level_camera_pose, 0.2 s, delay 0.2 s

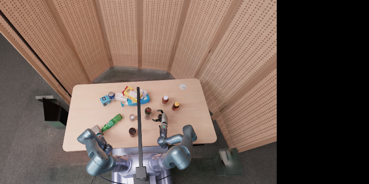R 127 1294 521, -84 27 47, 49 0 87, 85, tips -33 76 127, -47 151 132, -46 75 91, -54 66 71, -70 68 55. L -372 1396 404, 21 96 20, -66 -1 76, 48, tips -3 89 124, 12 132 140, 18 75 88, 38 79 89, 57 85 84. Camera 1432, -2 86 51, 100 2 0
R532824380416527547549500587085t500500500i500500500m500500500r500500500l500500500 L407849351521596520434499576048t500500500i500500500m500500500r500500500l500500500

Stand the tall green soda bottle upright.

R532824380416527547549500587092 L407851351521596520435499576000t499505494i500492499
